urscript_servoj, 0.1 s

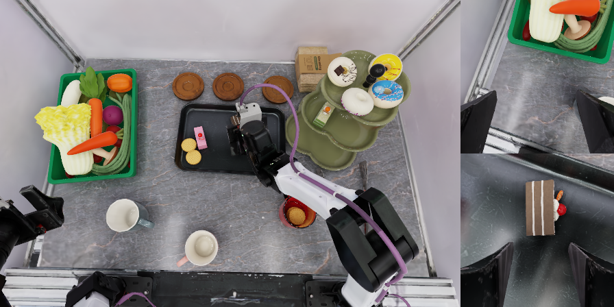R joints 34 119 69 13 13 8, 448 -38 32, 76 26 -59, 33 -94 1, 67. L joints 40 42 52 -49 15 13, 195 420 222, 73 28 -62, 35 -94 0, 92. Camera 150 2 766, 31 0 -95, 2 -100 0
servoj([0.5848, 2.0827, 1.1998, 0.2277, 0.2206, 0.1324]) # right
rq_move(71) # right
servoj([0.7052, 0.7404, 0.8999, -0.8585, 0.2652, 0.2200]) # left
rq_move(1) # left

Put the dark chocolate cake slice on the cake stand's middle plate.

servoj([0.5700, 2.1642, 1.2633, 0.2890, 0.2034, 0.1141]) # right
rq_move(72) # right
